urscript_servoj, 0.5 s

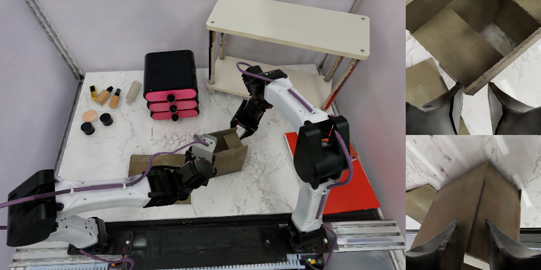R joints 17 112 94 -68 -14 47, 331 -135 123, 1 27 -96, -49 -84 -24, 30. L joints -69 87 51 -6 -36 -26, 217 -24 128, 76 -37 -54, -44 -90 -1, 30. Camera -101 -35 858, 51 2 -86, 0 -100 -2
servoj([0.2885, 1.9544, 1.6493, -1.1836, -0.2453, 0.8182]) # right
rq_move(165) # right
servoj([-1.2118, 1.5136, 0.8930, -0.1010, -0.6206, -0.4602]) # left
rq_move(167) # left

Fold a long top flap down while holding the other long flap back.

servoj([0.2257, 1.9018, 1.6499, -1.1546, -0.1977, 0.7567]) # right
rq_move(166) # right
servoj([-1.1771, 1.3392, 0.7989, -0.1657, -0.5183, -0.4314]) # left
rq_move(170) # left
